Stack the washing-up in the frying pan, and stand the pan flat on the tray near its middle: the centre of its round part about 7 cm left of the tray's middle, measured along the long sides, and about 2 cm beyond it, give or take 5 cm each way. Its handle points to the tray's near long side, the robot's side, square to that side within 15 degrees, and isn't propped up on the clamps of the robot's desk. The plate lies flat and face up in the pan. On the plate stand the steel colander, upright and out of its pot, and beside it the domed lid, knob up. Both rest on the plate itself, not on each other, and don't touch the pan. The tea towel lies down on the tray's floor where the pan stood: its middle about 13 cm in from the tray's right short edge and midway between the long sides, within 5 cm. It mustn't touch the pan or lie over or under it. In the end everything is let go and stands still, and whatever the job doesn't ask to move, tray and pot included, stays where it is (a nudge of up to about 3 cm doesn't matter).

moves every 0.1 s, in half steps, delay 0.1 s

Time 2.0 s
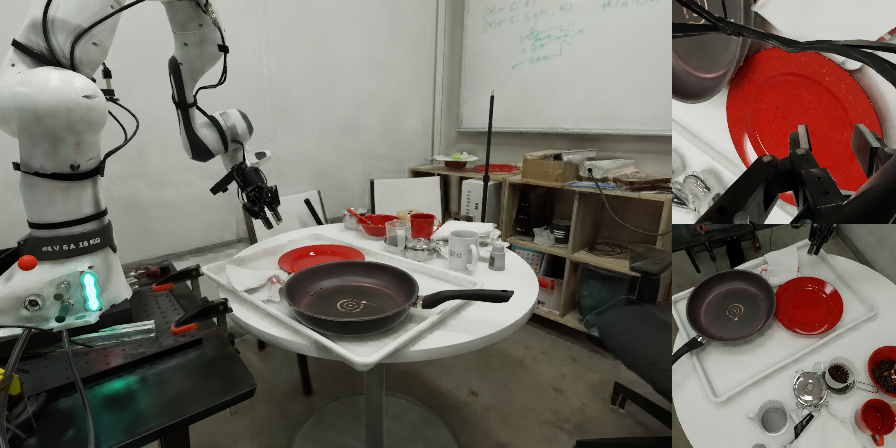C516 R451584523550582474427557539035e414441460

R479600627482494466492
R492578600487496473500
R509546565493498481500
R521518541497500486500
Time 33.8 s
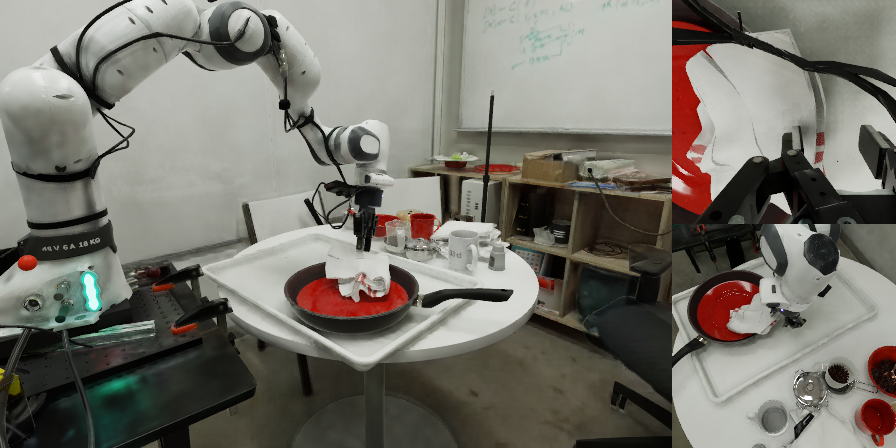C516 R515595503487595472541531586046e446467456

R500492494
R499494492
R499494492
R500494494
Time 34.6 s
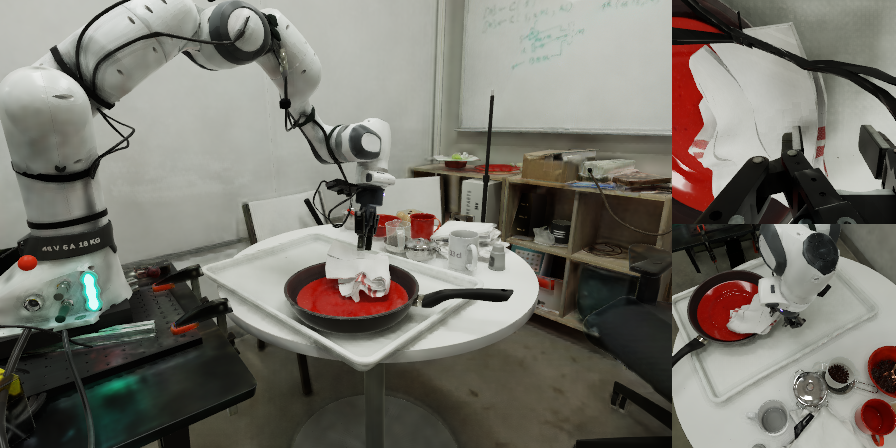C516 R515594502487595472540531586046e446467455

R494500496
R497500497
hold
hold
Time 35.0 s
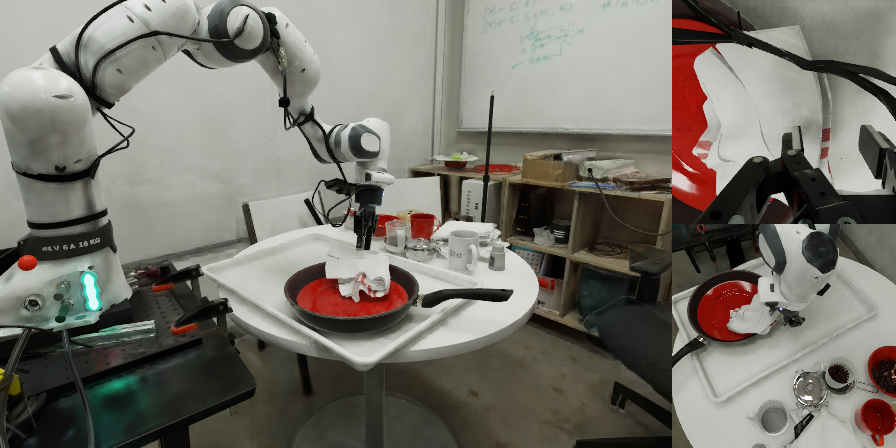C516 R514594502486595471540532586046e446466455

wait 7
R506486510
R510470520
R526442511507474502500
R538422502510448504500
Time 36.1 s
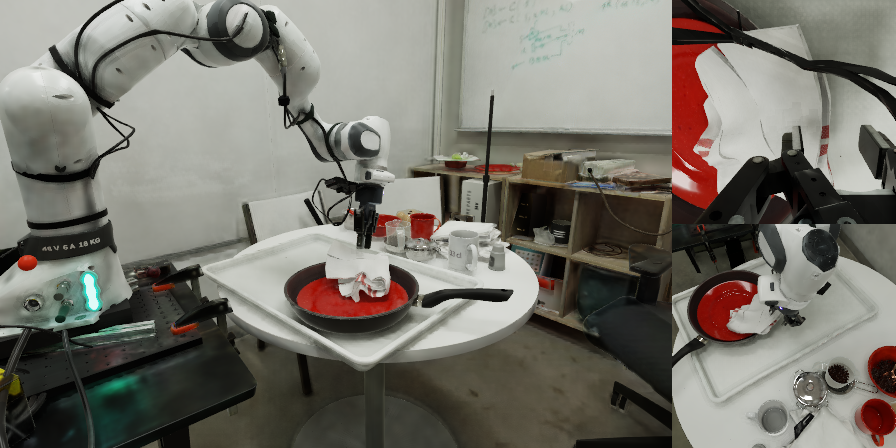C516 R516591503488595472538530587046e446464454

R547428466516412507500
R553442432521388509500
R552462404523370510500
R547472391526362511500
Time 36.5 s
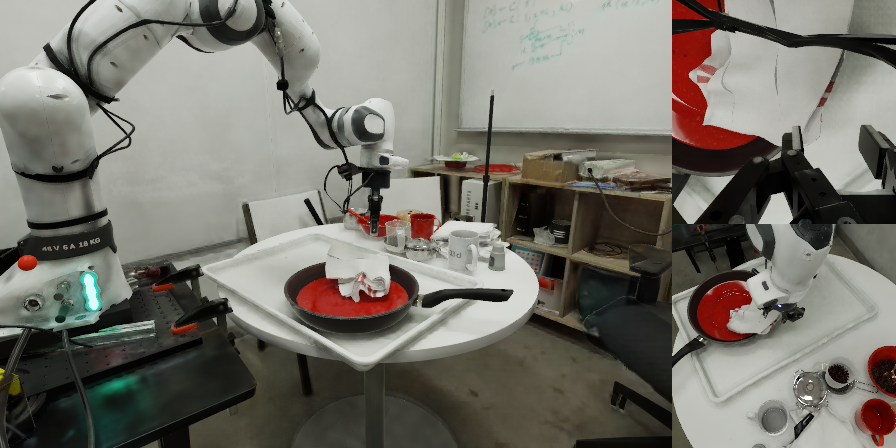C516 R525582497495598478491521597046e446457447

R541478391525362509506
R524482424517398506506
R522484431517398504500
R510488461510426503500
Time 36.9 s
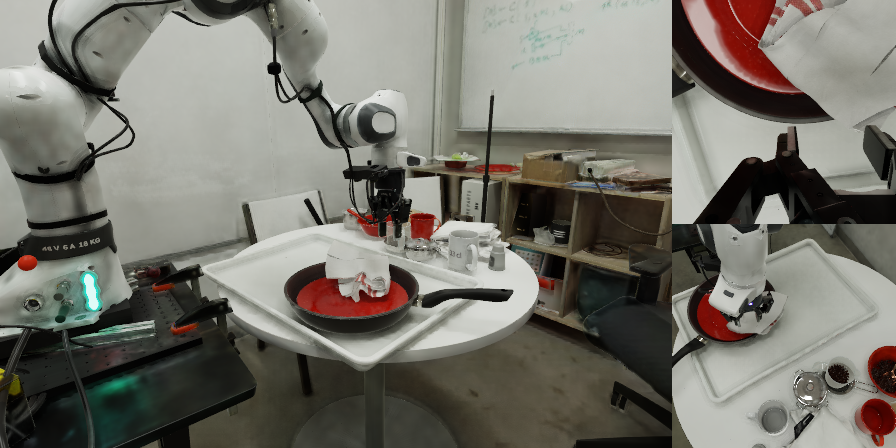C516 R531580482500599489438508578052e449450434

R522492453512408502500
R532494440512396504500
R532496446510412503500
R543500429510400503500
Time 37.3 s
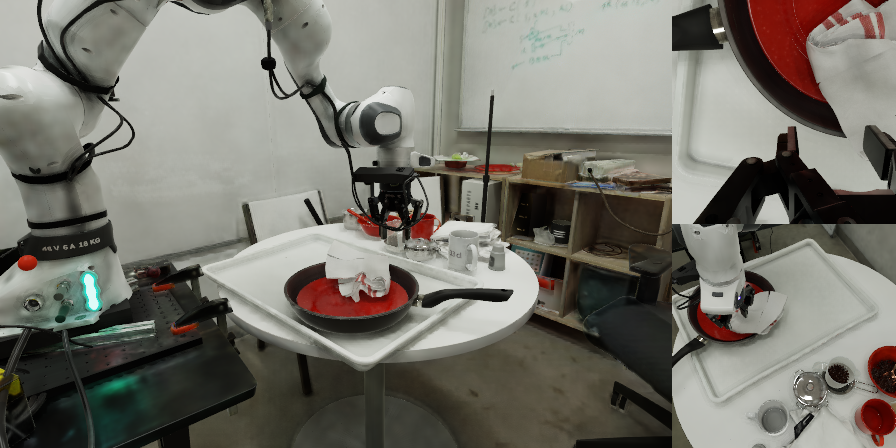C516 R534579474499600495410502543052e450448425

R547504428509390501500
R539506448508408499500
R547516440508400499505
R553526434506386500505
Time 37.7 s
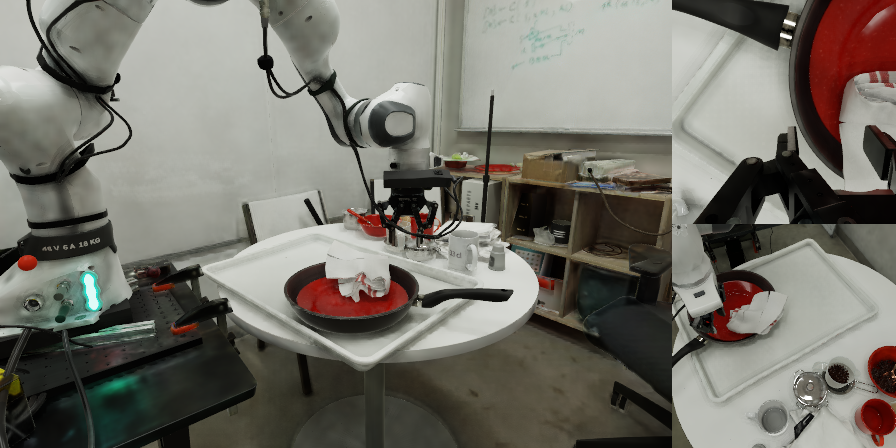C516 R539578462499600498400499496053e453449415

R562534424506368500505
R571540414504360499500
R576540414504366499500
R575538418504372499500
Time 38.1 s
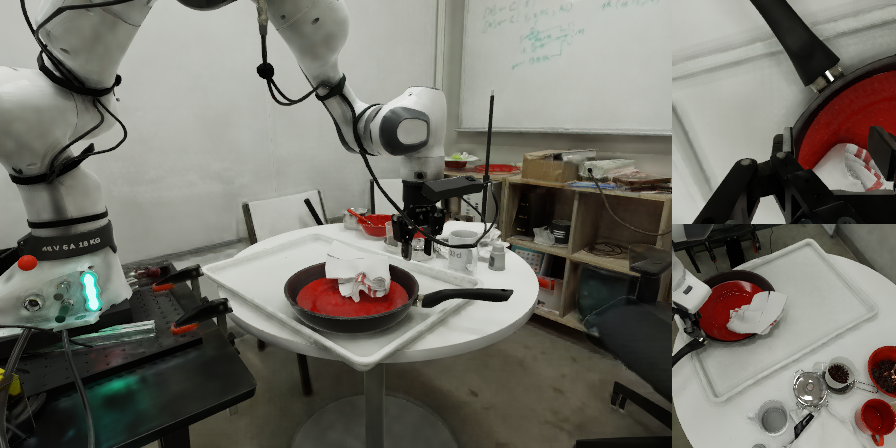C516 R543582450499600499419499441058e455452407

R565530442503400501500
R555524459503424501500
R543516483500454500500
R533510496500474500500
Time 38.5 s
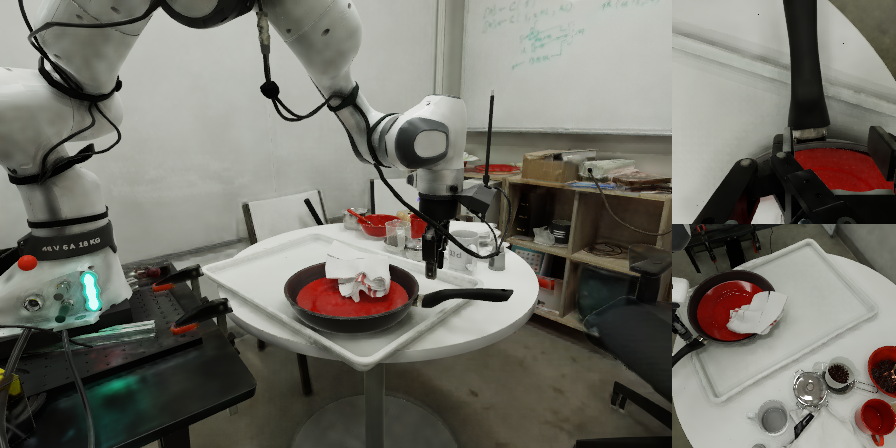C516 R549585440500600500458500409058e458457399

R525506503500488500500
R522504502
R522504500
R523504497
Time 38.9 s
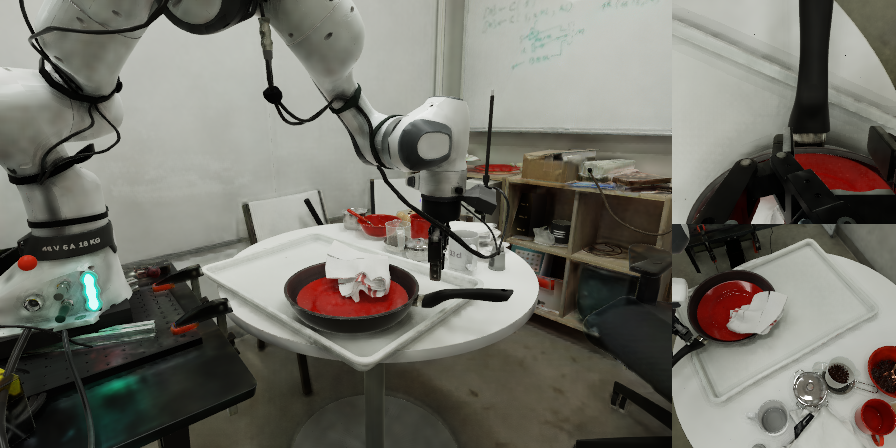C516 R550586440500600500465500406058e459459398

R521504498
R516504498
R510504498
hold
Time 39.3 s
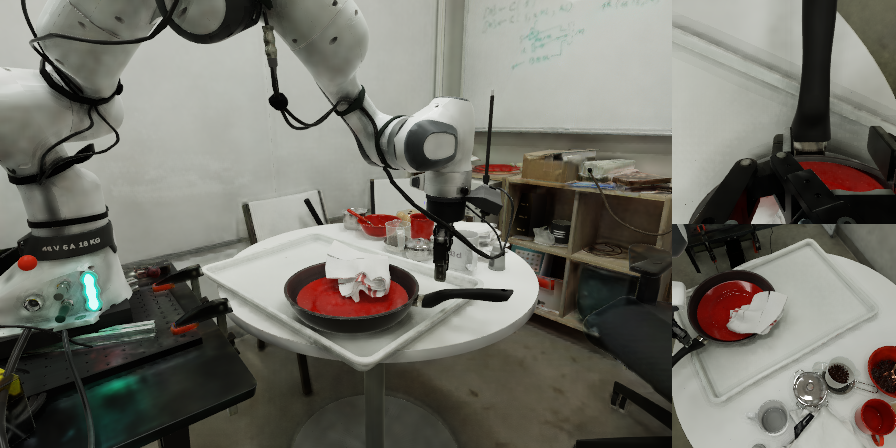C516 R553587440500600500465500406058e460461398

hold
R497496503
R496496501
R496496500
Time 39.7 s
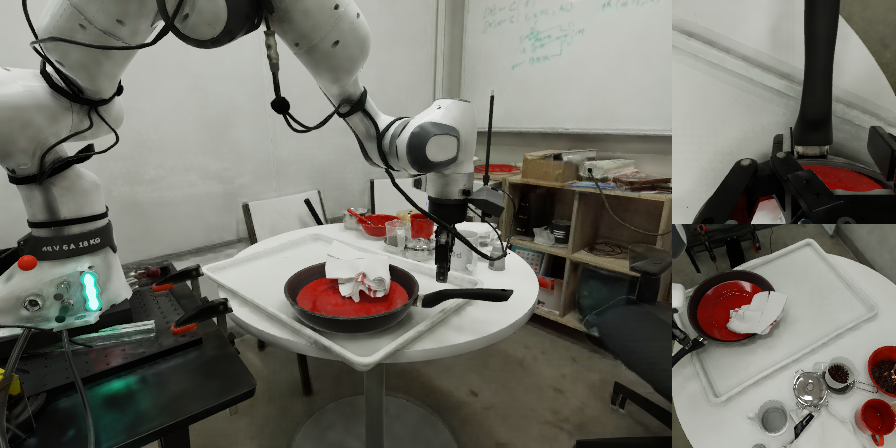C516 R553587440500600501465500406058e460462397

R497496497
R497498497
R497498497
R497498497
R497498497
R496514500
R494532502
R494564507
R494594513500502500500
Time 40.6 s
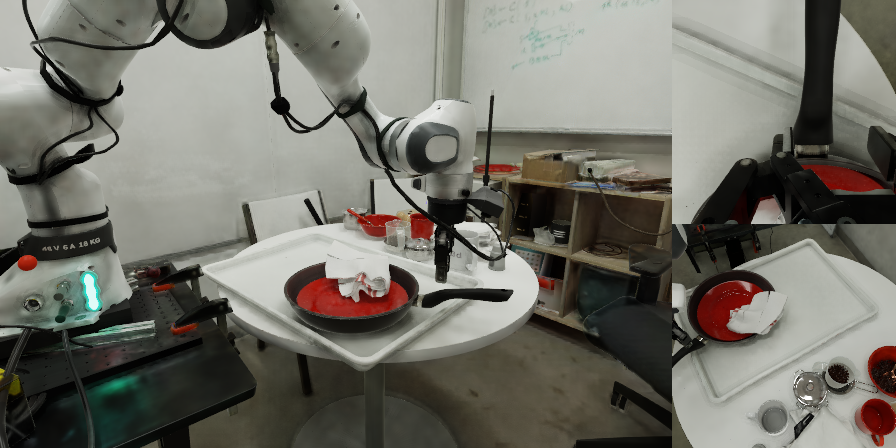C516 R552588440499600500466500406058e461464398

R500598515
R509588518500504496500
R519560514502506493500
R524534512502506493500
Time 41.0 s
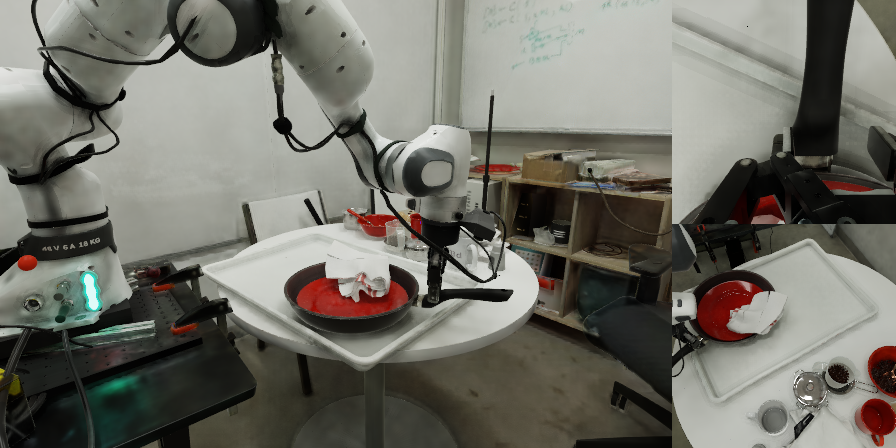C516 R549599440497600500467498406058e463468398

R525518509502506493500
R523510508502506493500
R521510509500506494500
R516512509500506494500
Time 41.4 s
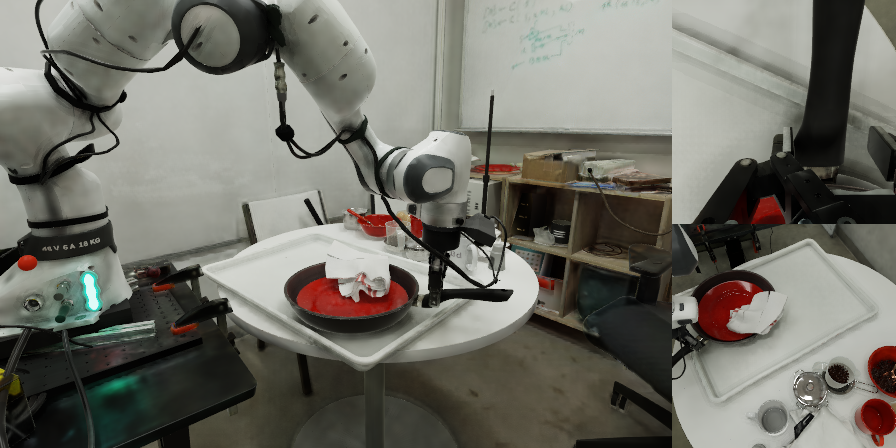C516 R551601441498600500466499406058e464470399

R514512509500504496460
R509510507500502496460
R507506502501502497460
R504502499500502500460
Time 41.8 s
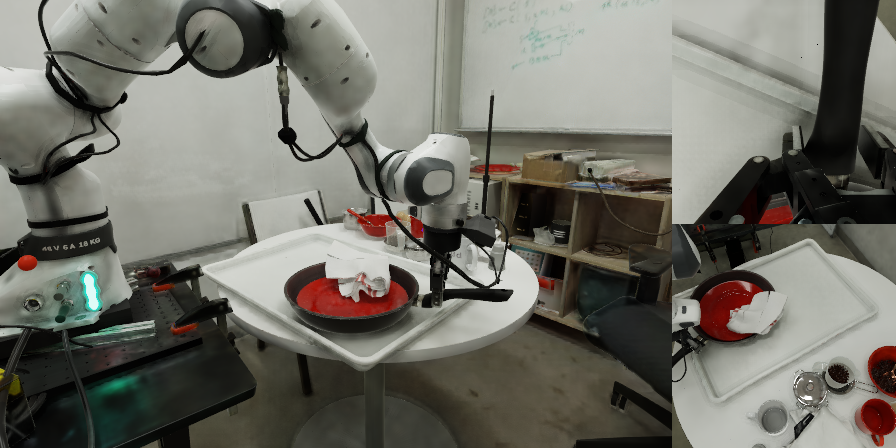C516 R552602442500600500465500406041e464471400

R501500497500500500465
R501498497500500500465
R501500497500500500465
hold
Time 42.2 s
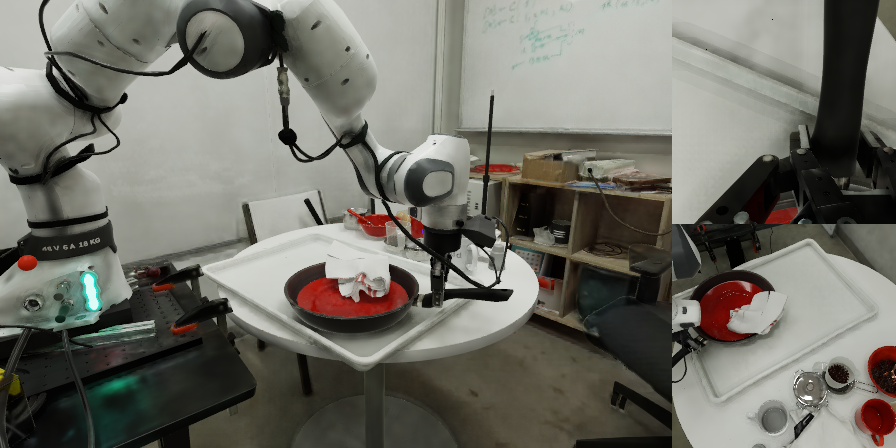C516 R552602442500600500465500407036e464471400

R501492497
R501484497
R501476497
R501468497
R501468497
R501468497
R501468497
R501468497
R499468498
R497472499
R491480499
R487490501
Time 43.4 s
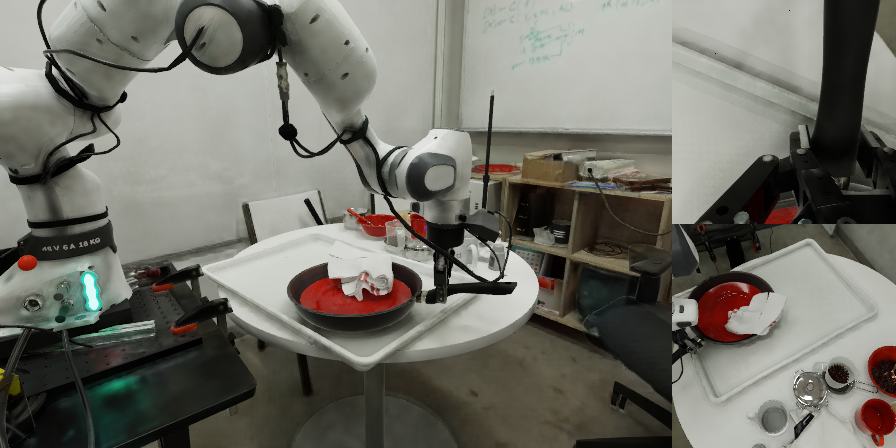C516 R554599441501600499464500407036e464470400

R484498502
R486504501
R486506501
R486506503
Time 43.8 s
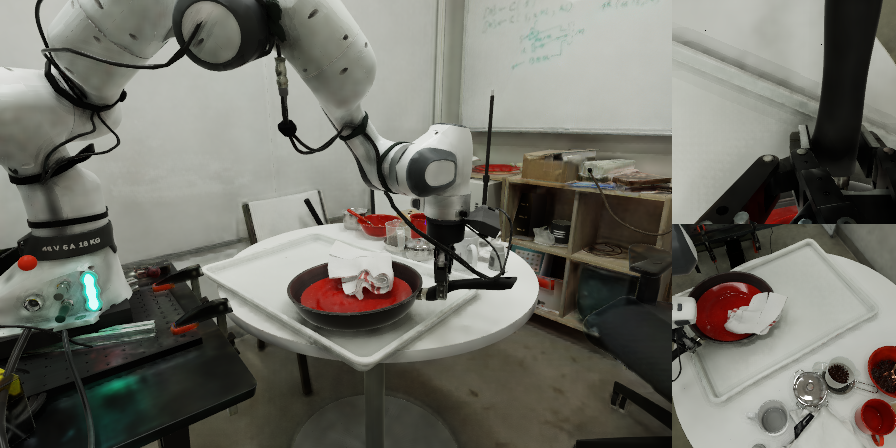C516 R554598441501600499464500407036e464469400

R491504504
R494502502
hold
hold
